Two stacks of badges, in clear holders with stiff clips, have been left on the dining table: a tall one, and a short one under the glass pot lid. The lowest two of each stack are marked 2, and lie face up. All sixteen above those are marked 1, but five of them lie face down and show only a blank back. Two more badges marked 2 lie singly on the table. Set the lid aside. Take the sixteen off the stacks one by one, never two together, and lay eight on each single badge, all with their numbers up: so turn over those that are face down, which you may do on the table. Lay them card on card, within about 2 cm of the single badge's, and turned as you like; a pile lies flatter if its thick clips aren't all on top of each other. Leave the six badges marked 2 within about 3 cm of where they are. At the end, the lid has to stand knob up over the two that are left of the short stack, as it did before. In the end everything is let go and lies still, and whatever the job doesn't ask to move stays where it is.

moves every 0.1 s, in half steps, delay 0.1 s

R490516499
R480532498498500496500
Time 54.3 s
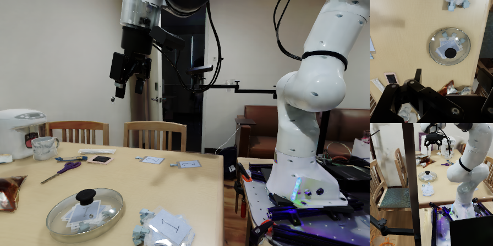C514 R462518380478597510473504404088e592429386

R460566497497500494500
R440594495495500490500
R416626495495502488500
R396646495493502483500
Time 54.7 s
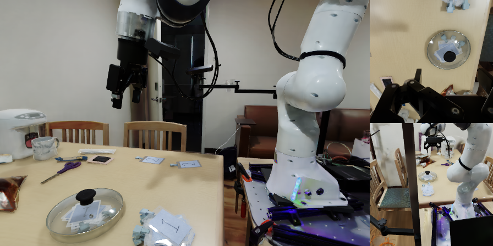C514 R458529379481598507474502403088e582430388

R382660494493502483500
R376666494494502481500
R374666493494502481500
R374664491491502483500
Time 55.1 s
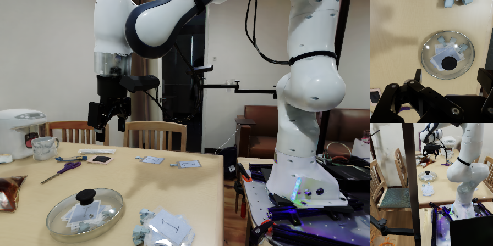C514 R445552378491600504474502403088e558436392

R382646494493504485500
R392630497495504488500
R414596501497504492500
R432568500499502494500
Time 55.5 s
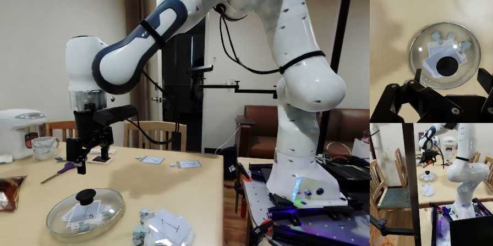C514 R432573377498600499473499404088e537447395

R456536502
R472514504
R484500505506500497500
R492494505506500497500
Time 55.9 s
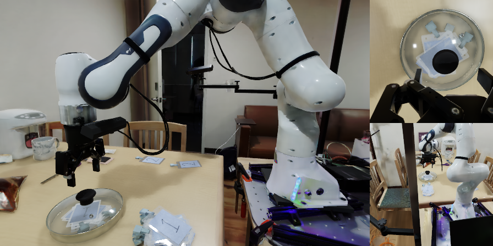C514 R427578376498600497473497404088e530453396

R498496506506500497500
R499498508506500497500
R501500508504500496500
R499500506
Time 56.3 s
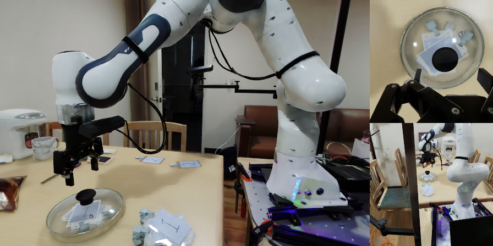C514 R427577377499600499473499404088e529454396

hold
hold
hold
hold
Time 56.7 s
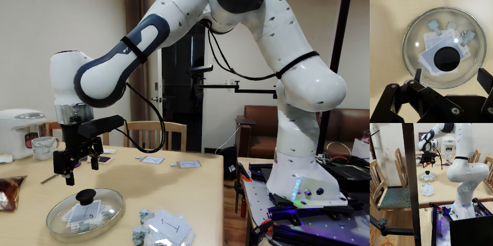C514 R426577377500600500473500404088e529454396

hold
hold
R502522496500500500486
R504542494500500500486
R505564492500500500488
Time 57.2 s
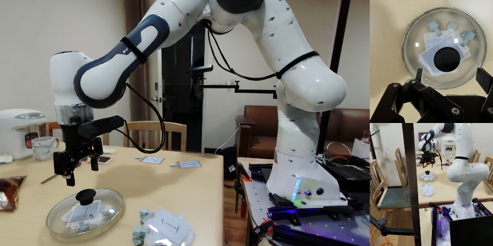C514 R427579377501600500473500404076e528455396

R503576492
R497572494
R492564495498500506500
R488540497498500506500
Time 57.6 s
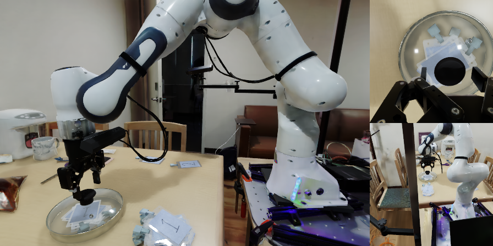C514 R429590376503600500473501404074e525459395

R488520497499500508500
R486506497499500508500
R486500497499500508500
R488498497498500506500
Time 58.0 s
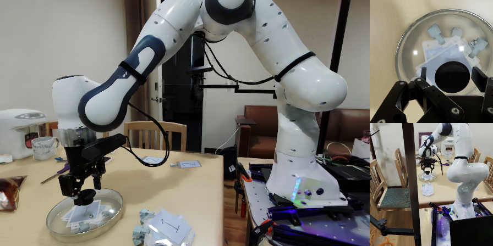C514 R428592376503600501473502404074e523460395

R490500497498500506500
R494500499
hold
hold
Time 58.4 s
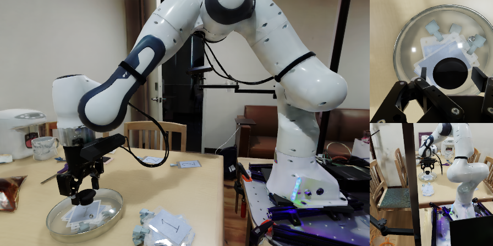C514 R427592376500600500473500404074e523460395

R504502498
R506502499
R506502501
R504500500
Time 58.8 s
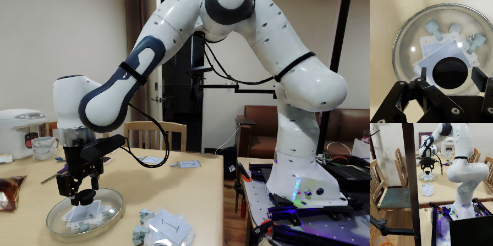C514 R427592376500600500473500404074e523460395

hold
hold
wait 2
R502496500500500500460
R502496500500500500460
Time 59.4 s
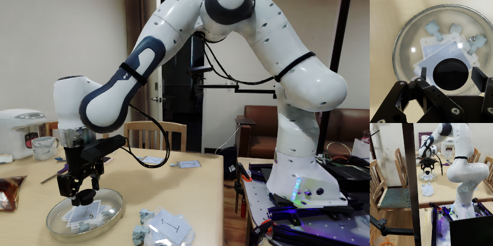C514 R427592376500600500473500404071e523460395

R502496498500500500460
R502496498500500500460
R502498498500500500460
R502498498500500500460
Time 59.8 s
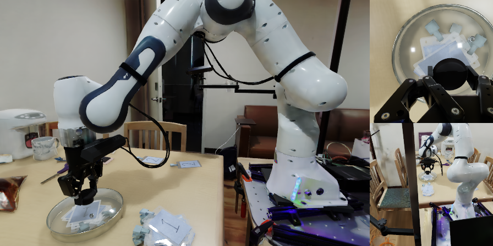C514 R427592376500600500473500404056e523460395

R502498498500500500460
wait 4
R500478500
R500460500
R493432513500504500490
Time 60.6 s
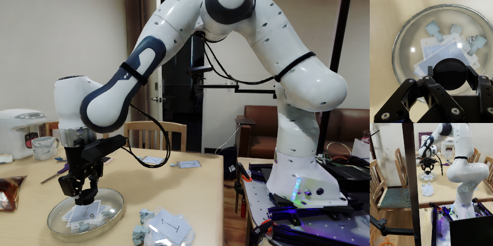C514 R428592376500600500473500404056e524459396

R488406529500506500490
R474408576500514498490
R464418617500520498490
R449440654498524496490
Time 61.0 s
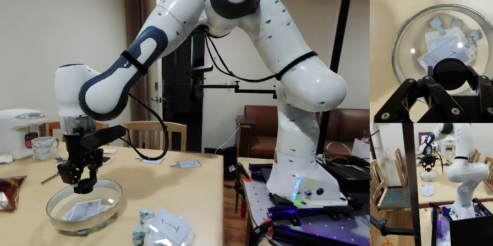C514 R425582383499600500467500405056e527457398

R439460674498526496490
R431480679498526496490
R425494674498526496490
R423508656498524496490
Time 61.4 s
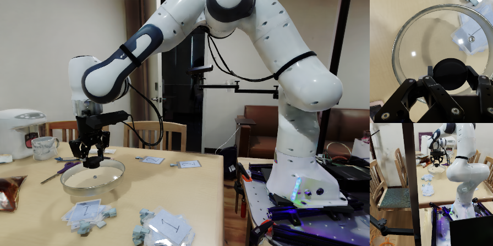C514 R419577411499600501454501411056e526458405

R424518640496522498490
R433524609496516498490
R441528583496512498490
R454534550496506496490
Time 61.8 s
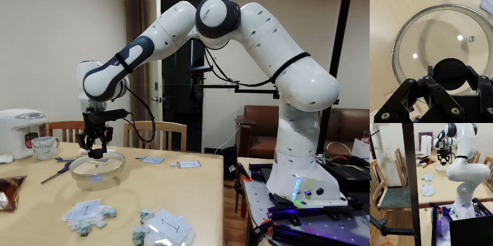C514 R412580430499600501445500417056e522466411

R464538527
R473540512
R478540504
R482530504
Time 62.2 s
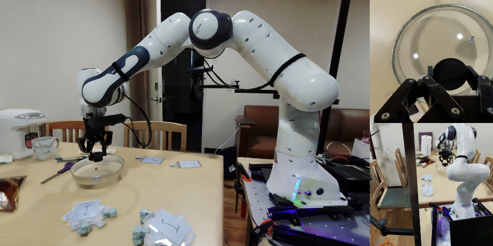C514 R410587433500600500443500418056e519472413

R480522504
R480514504
R480510504
R480506504
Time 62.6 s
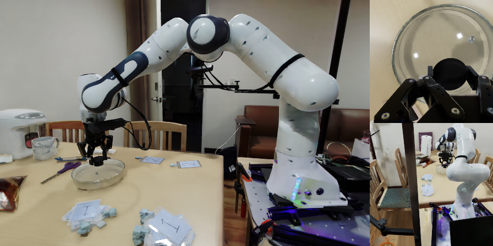C514 R410590433501600500443500418056e517475414

R480502504
R478500504
R478498504
R478498504
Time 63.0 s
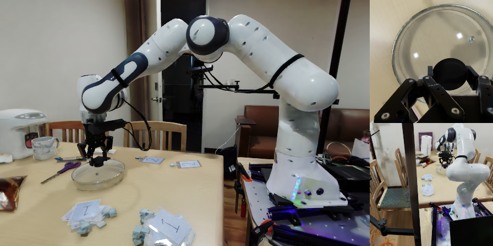C514 R410591433501600500443500418056e517476414

R482498504
R488498503
R494496503
R500496502
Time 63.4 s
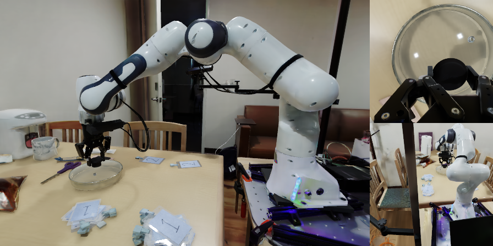C514 R407591433500600500444499417056e516477414

R502494502
R504496500
R504498500
R504500500
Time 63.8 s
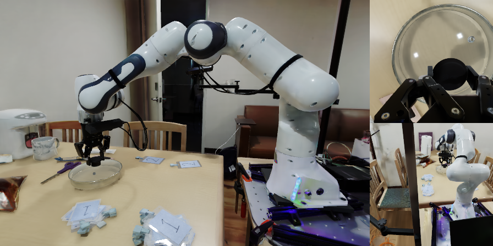C514 R407591434500600500444500417056e516478413

R504500500
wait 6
R504500498500502500533
R504498498500502500533
R504482498500502500533
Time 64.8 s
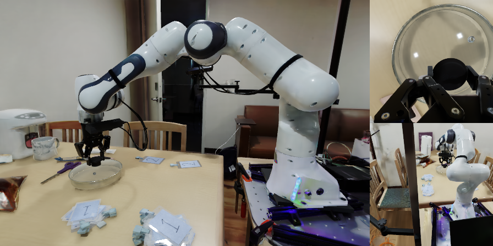C514 R407590434500600500444500417063e516478413

R504468498500500500525
R530464474500498500516
R556464453500494498507
R593478416500490498500
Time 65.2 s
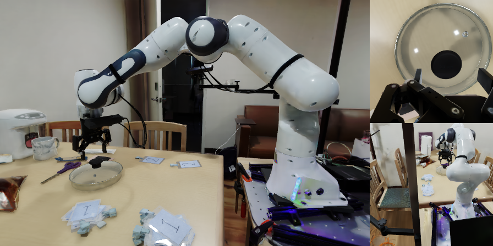C514 R408584433500600500444500417088e518473412

R620488390500486498500
R639498373500482500500
R652500368500482502500
R656500369502482502500
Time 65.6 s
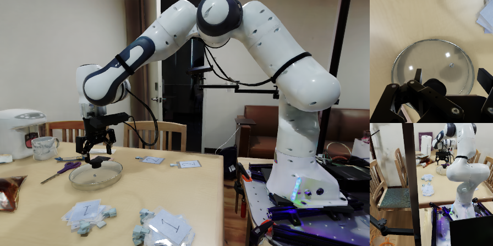C514 R422583416502600499452500412088e526460407

R657498371502480504500
R655494373504480504500
R651494374503478506500
R649492376503476506500
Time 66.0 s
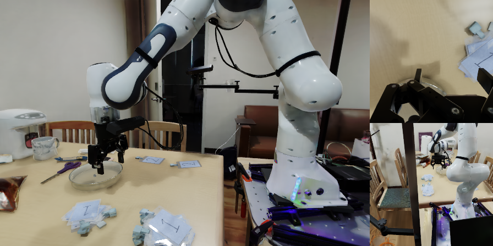C514 R442582396503600498462500408088e537448401

R645492378503474506500
R640490381503472506500
R634490383503472506500
R617490397501476508500
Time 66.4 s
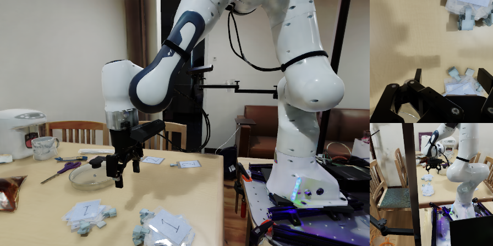C514 R462582378503600499475500403088e547440394

R602490408501480508500
R574490434499486508500
R552492450499490508500
R527494470499494508500
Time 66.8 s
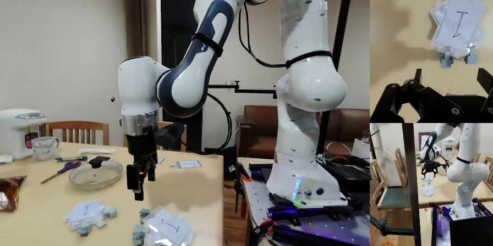C514 R476581366503600500485501401088e555436390

R511496483499496506500
R501496488499498506500
R497498488499500506500
R495498488498500506500
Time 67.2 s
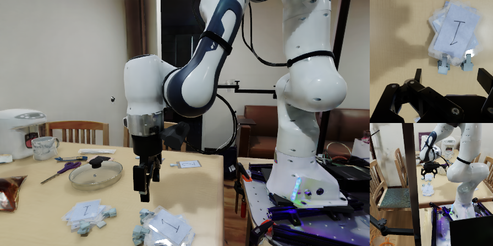C514 R478581366503600501486501401088e558435389

R495498488498500506500
R497498490
R499498492
R500500498
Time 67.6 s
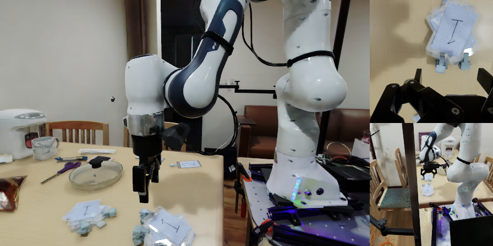C514 R477581364501600500487500401088e558435389

hold
hold
hold
hold
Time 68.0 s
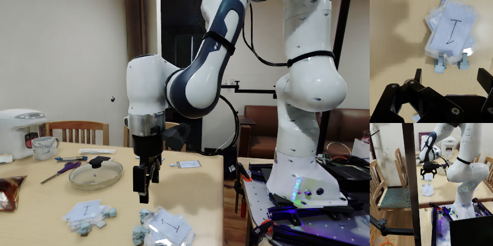C514 R477581364500600500486500401088e558435389

hold
hold
hold
R492516503503506506460
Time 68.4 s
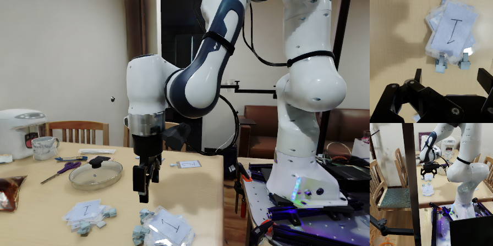C514 R477580364500600500485499401087e558435389

R485532509505512514460
R477552514508518523460
R472570520510524527460
R477572514506520523467
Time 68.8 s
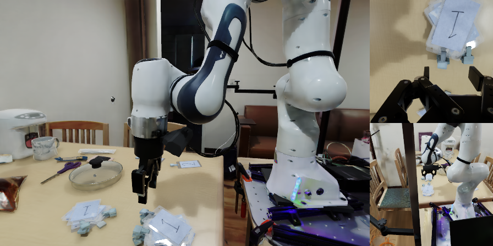C514 R474584366489599503477501403056e555436389

R481566506505514514477
R486554501503506506486
R486542501
R482530500
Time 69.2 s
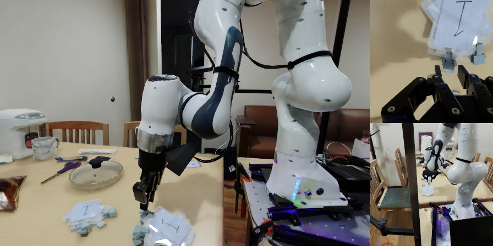C514 R474591367484599505470500404033e550439389

R482524500
R484520503
R486520503
R486520503
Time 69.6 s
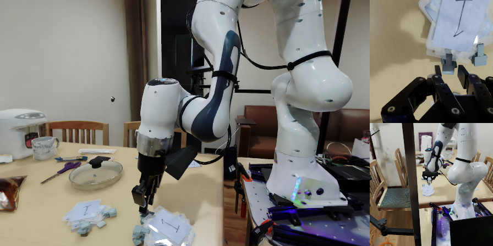C514 R473592367484599505470500405033e548440388

R486518503
R486518503
R488516503
R488516503
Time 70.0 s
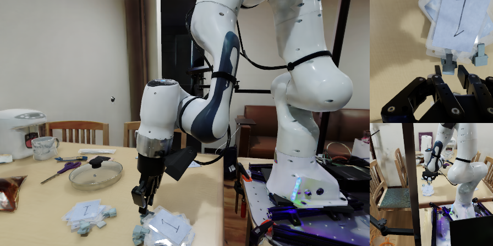C514 R473593367484599505470500405033e547440388

R488516503
R490514501
R492512499
R496506500
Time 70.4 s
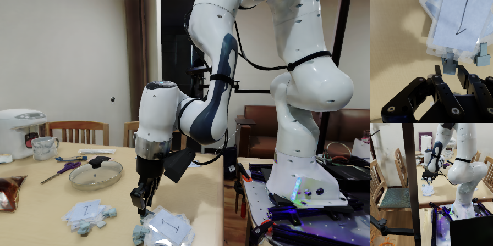C514 R472595367484598506471501404033e546441388

hold
hold
R502496502
R502496500
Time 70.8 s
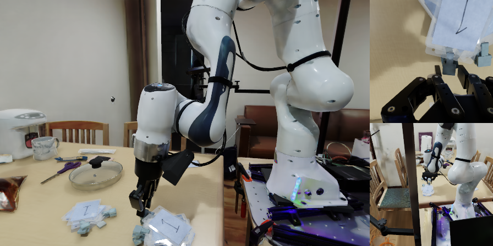C514 R471595367484598506471501404033e544442387

R502496500
R502496500
R502496500
R502496500
R502496500
R502496500
R502496500500500500467
R502496500500500500467
R502498500500500500470
R504498500500500500479
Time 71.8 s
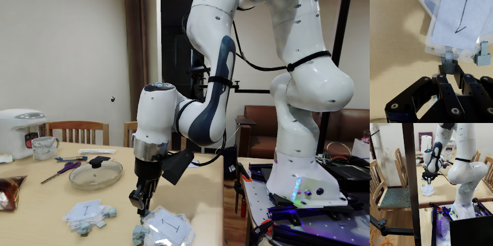C514 R471595367483598506471501404021e545441387

R504500500500500500480
R504500500500500500480
R504500500
hold
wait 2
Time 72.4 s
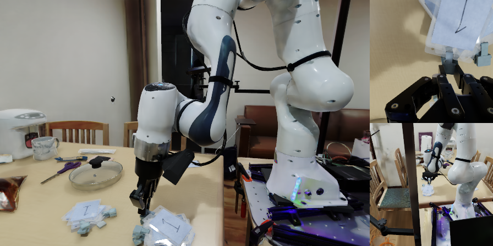C514 R472595367483598506471501404021e545441387

R500480502
R500462502
R503448532498504498490
R509442565498508496490
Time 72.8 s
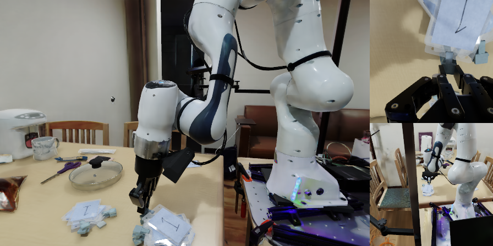C514 R471592367482598505471500404021e548440389

R518456622499514492490
R525474661499518490490
R531490683497520490490
R534500690495520488490
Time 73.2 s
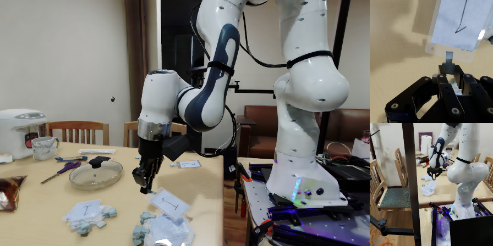C514 R472586387484599505462499408021e554436394

R533504685495520490490
R531504681495520490490
R531508677493520489490
R533512677493518487490
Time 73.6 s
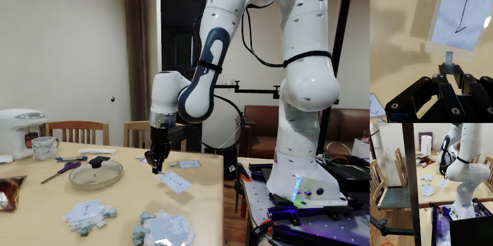C514 R476587415488599505450498413021e556436402

R535518680493518487490
R533526679493518487490
R535536678491518487490
R535544676491518487490
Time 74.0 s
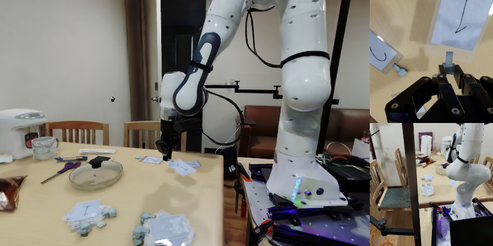C514 R483587443492600506441500419021e557437409

R535550676489516487490
R535554676489516489490
R530552663489514489490
R528550649489514491490
